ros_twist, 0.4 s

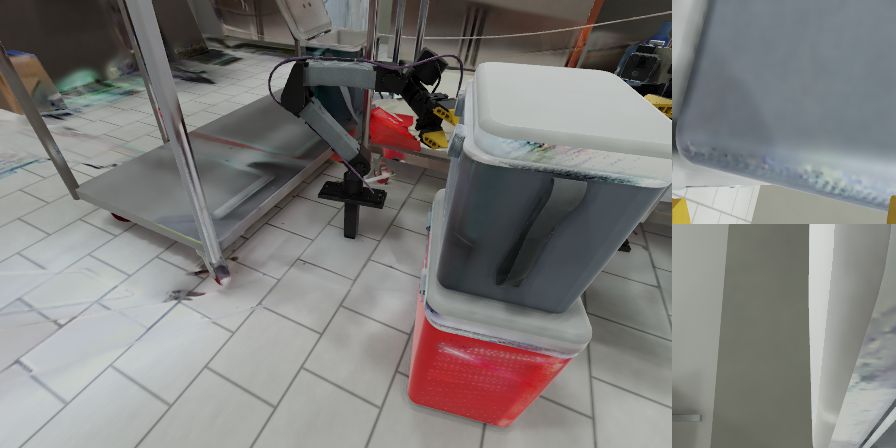R -240 -186 641, -55 84 4, -5 2 -100, 78. L -98 85 450, -73 -62 -28, -20 -19 96, 57. Camera -887 128 776, 75 22 -62, 28 -96 1

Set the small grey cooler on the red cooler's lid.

right_twist: {linear: {x: -0.002, y: -0.001, z: 0.000}, angular: {x: 0.01, y: 0.00, z: 0.00}}
right_gripper: {position: 0.078}
left_twist: {linear: {x: 0.000, y: 0.002, z: 0.002}, angular: {x: 0.00, y: 0.00, z: 0.00}}
left_gripper: {position: 0.056}
